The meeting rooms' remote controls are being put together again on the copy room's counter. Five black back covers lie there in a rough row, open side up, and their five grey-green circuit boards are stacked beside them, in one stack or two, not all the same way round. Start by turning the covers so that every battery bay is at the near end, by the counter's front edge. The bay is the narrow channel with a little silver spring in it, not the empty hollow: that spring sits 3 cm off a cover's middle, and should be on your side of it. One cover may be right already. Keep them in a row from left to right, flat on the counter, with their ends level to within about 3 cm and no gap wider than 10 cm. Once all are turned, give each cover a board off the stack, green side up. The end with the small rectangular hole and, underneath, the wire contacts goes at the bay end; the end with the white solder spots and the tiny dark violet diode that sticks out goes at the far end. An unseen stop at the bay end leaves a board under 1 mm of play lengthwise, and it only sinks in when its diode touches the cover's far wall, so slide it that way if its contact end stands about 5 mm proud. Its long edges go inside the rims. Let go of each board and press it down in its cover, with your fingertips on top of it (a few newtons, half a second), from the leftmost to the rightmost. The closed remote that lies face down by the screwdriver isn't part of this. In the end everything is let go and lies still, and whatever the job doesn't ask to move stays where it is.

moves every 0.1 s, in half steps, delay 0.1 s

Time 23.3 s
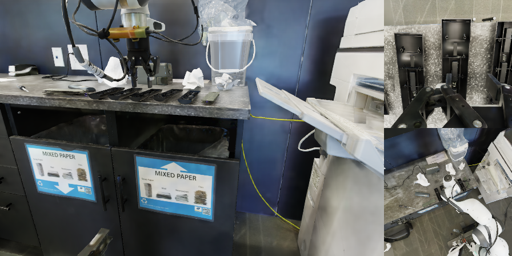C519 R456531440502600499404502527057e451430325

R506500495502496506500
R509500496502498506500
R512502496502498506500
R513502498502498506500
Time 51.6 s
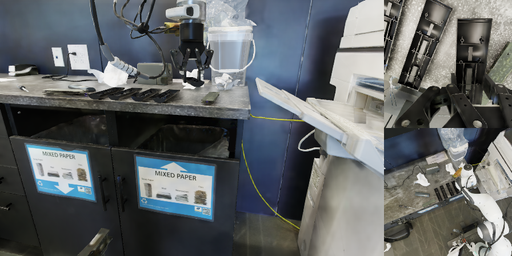C519 R499525430501600498598499520044e461430321

R489522505506558501490
R489540505503532500490
R494556499502518503490e464522521
R505550496504512505490e474520516
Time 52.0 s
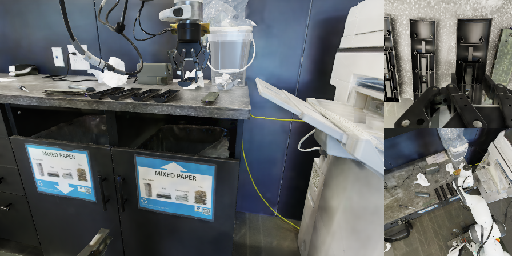C519 R497525431502600498599498483044e449431326

R509544499504508502490
R506536501504504502490
R503532500505504504490
R503532500506504505490
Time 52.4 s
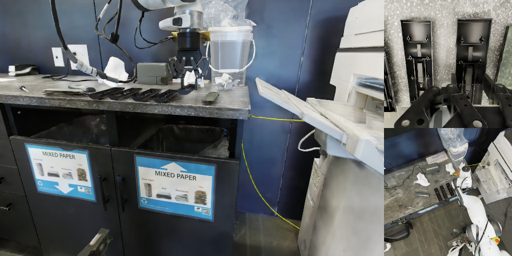C519 R497531431502600497598497479044e445434329

R503528500506504505490e481510508
R502530499506502505490e477512509
R502530499505502504490
R499530496
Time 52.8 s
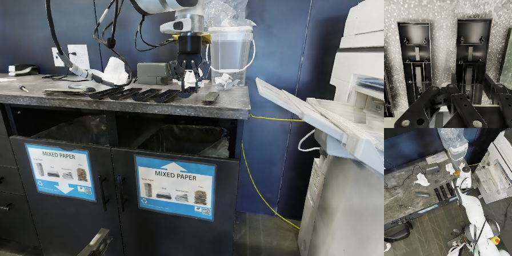C519 R498533431502600498598498479044e443436330

R501524494504502505490
R505518494504502505490
R506514495506504505490e496500501
R505512496506504505490
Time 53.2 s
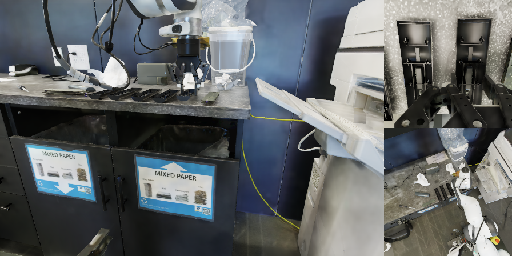C519 R497535431502600497598497479044e442438331

R502514496505502504490
R502514496
R502510496
R500504497
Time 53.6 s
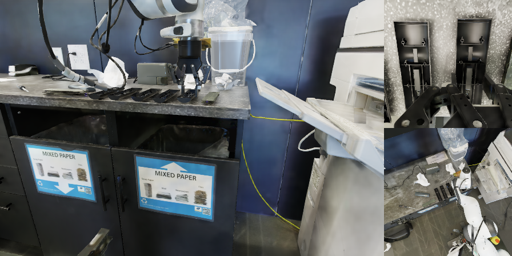C519 R498537431501600499598499478044e441438331

hold
hold
hold
hold
R499498498500500503514
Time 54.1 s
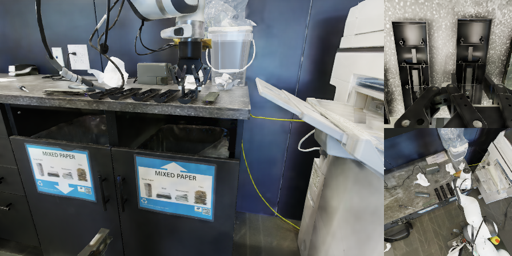C519 R498537431501600500598499478044e441438331

R499498498500500503513
R499498498500500503513
R499498498500500503507
hold
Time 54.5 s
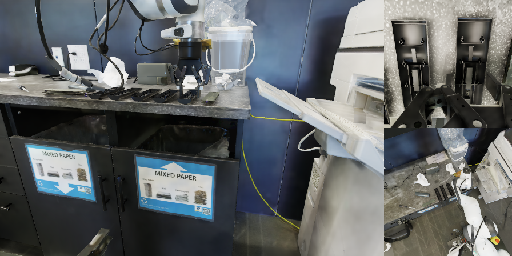C519 R498537431501600500598499478057e441438331

hold
hold
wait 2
R496498501
R496498501
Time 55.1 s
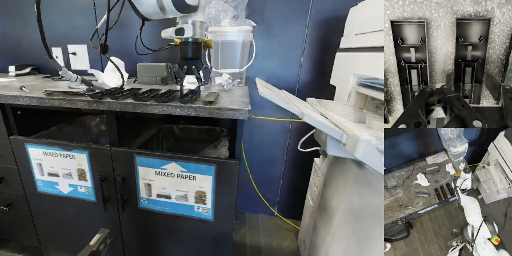C519 R498537431500600500598500478057e441437331

R497478502
R497458502
R514446505500502500500
R531440505
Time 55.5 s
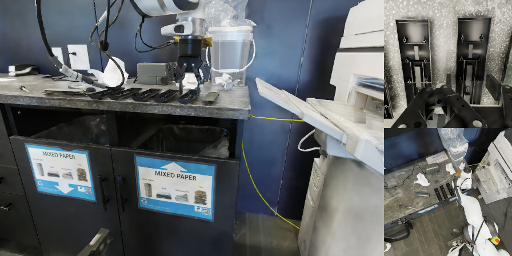C519 R497535431499600500598501478057e441437330

R555456505499504496494e516522508
R570474504498504494494e522538514
R567492508498502494500
R559508514498502494500
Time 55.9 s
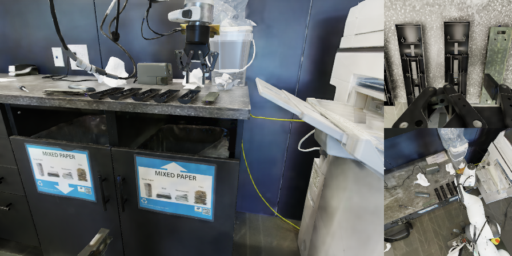C519 R503525430497600501597503476051e444435329

R550516518497500492500
R543516518497500492500
R532514517497498492500
R526512516498500494500e508552519
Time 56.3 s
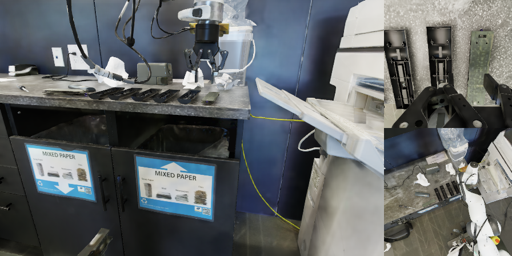C519 R510525430498600501597503475051e448439330

R523512515496500495500e507552520
R527512513497500492500
R525516514496498491500
R523516515496498491500
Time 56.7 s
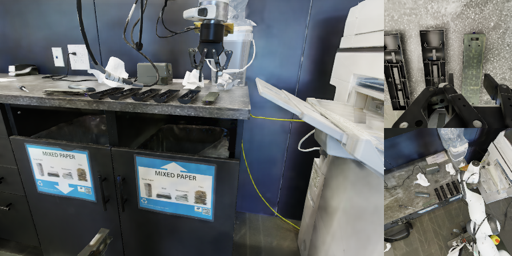C519 R513525431496600501596504474051e450442331

R518516514497498492500
R515514511497500492500
R511512509498500494500
R507512510498500494500
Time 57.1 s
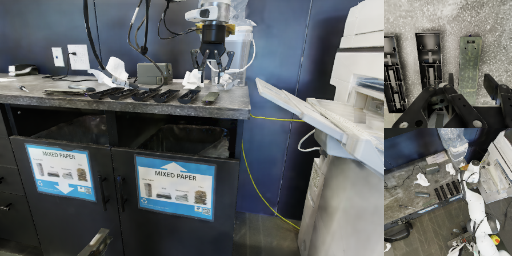C519 R515525432497600501597503474051e451444332

R506512508498500494500
R506512508497498492500
R505512506496500495500
R502508506
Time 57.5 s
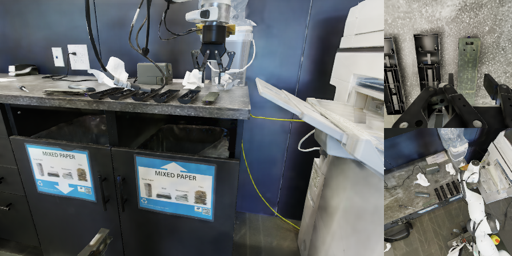C519 R515526432498600501597502475051e451446332

R501504504
hold
hold
R502496499
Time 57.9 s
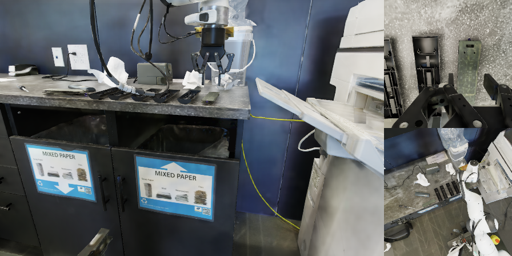C519 R515527433500600500597500475051e452448333

hold
hold
hold
hold
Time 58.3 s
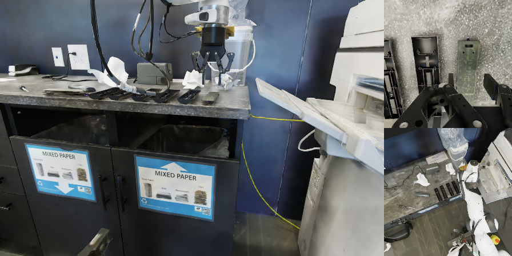C519 R516527433500600500597500474051e452448333

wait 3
R496498501
R501512502500498500500
R506522501
R507522500
R508528501
R507530503
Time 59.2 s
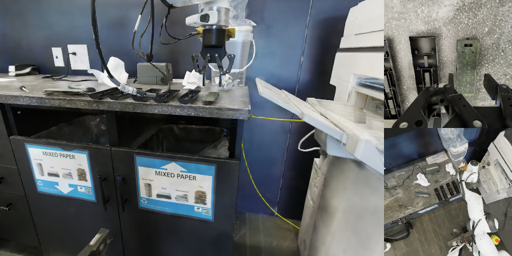C519 R516528432500600499597500474051e452449333

R505530506
R506530508
R507522510503496498500
R507522510503496498500e490518507
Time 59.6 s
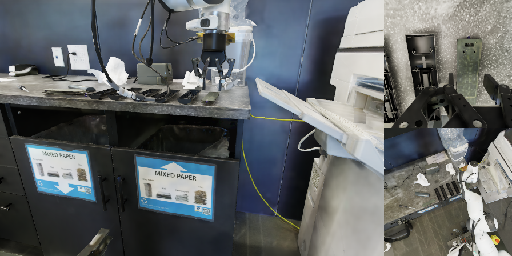C519 R516532431499600498596500474051e452450333

R507522510505496496500e489518508
R510520507504496495500
R508518504501494494500
R508512504501494494500
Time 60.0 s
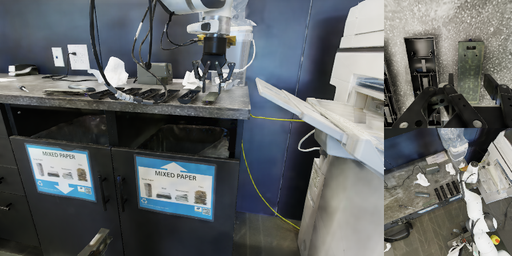C519 R516534432497600500596503473051e452452334

R508508504500494493500
R511504505501494492500
R509504506501494492500
R509504506501494494500
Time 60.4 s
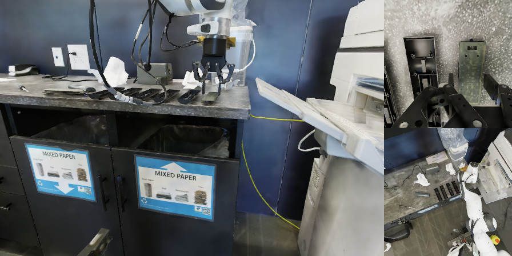C519 R516535432497600499596502473051e452452334

R507506503501496494500
R506506501
R504504502
hold
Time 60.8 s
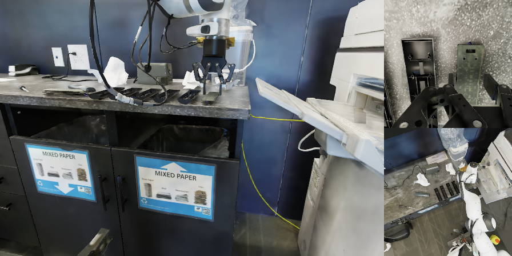C519 R517535433500600500597500475051e451453334

hold
hold
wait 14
R499498498501500502460
R499498498500500500460
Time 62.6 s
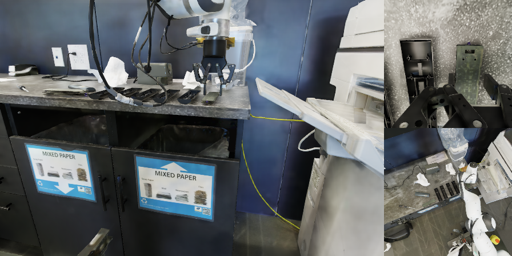C519 R517535433501600500597499475049e451453334

R497500500500500500460
R497500500500500500461
R498500501500500500464
R500500500500500500464
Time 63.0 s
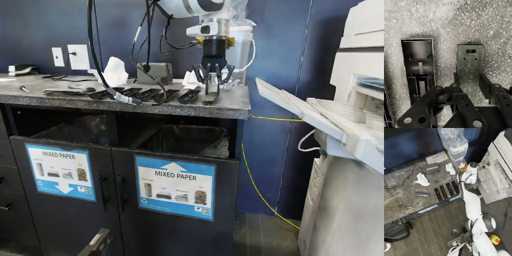C519 R517535433500600500597500475036e451452334

R502500499500500500464
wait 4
R500482500
R500462500
R500446500500486500490
R500434497498472501490
R500450493496434501490
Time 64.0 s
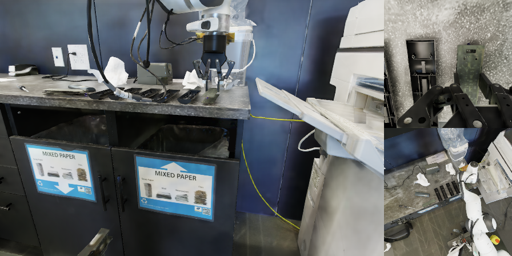C519 R517531434500600502598500479036e451451334

R502470489494400499490
R503488490493378497490
R505500489493368497490
R507502490496364498490
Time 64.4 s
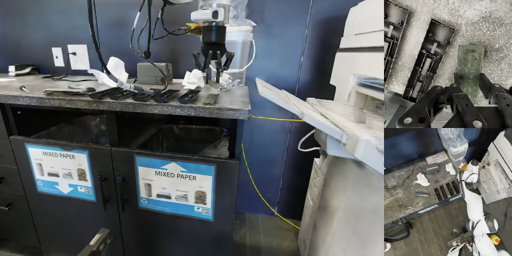C519 R516526434499600502596500528036e451447333

R510498493498362497490
R513496493498360497490
R511496492498360497490
R511496492498360497490
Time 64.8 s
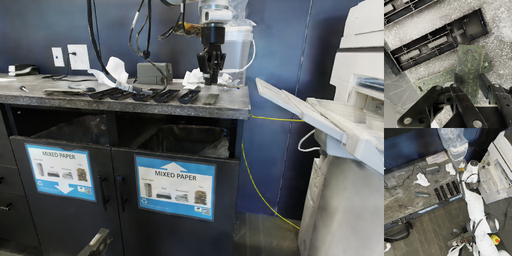C519 R515526434499600501553500585036e451446332

R513496491499362498490
R501496492497394500490
R491496491497426500490
R467496495498446497490
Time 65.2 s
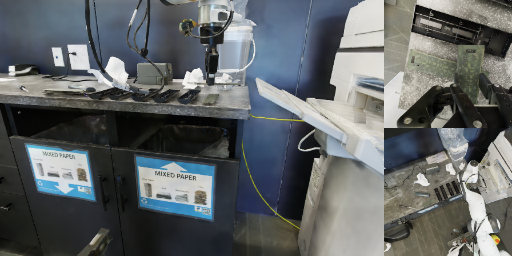C519 R514526434498600501491499600036e452444332

R443498496498454497490
R444498494496464495490e470458489
R434496491495470496490e466456487
R433496489495472496490
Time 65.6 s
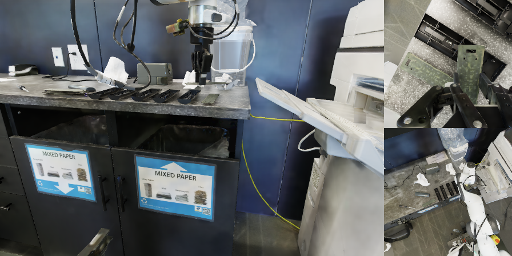C519 R506526436498600501469498595036e449441331

R430494489496470498490
R453494487498478497490
R452496488496478495490
R449496487496476495490
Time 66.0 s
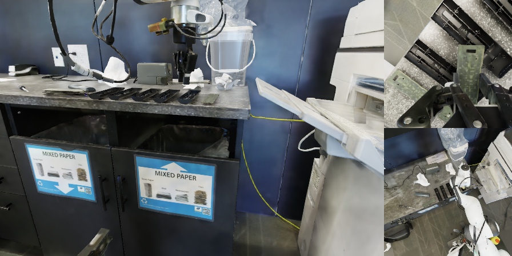C519 R491526437497600500453498588036e442436330

R440496489496474495490
R459496490498480494490
R457494492498480494490
R454494491498478494490
